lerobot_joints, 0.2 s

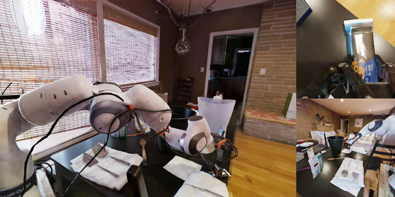R joints -41 66 17 -69 -37 154 -148, 736 -406 15, 33 -24 -91, -61 -79 -2, 43. Camera 19 -610 556, 69 69 -21, 71 -71 1
{"j1.pos": -41.0, "j2.pos": 66.4, "j3.pos": 16.9, "j4.pos": -68.5, "j5.pos": -36.8, "j6.pos": 154.1, "j7.pos": -148.0, "grip.pos": 48}

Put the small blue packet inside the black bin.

{"j1.pos": -40.9, "j2.pos": 66.3, "j3.pos": 16.8, "j4.pos": -68.6, "j5.pos": -36.8, "j6.pos": 153.6, "j7.pos": -147.9, "grip.pos": 3}
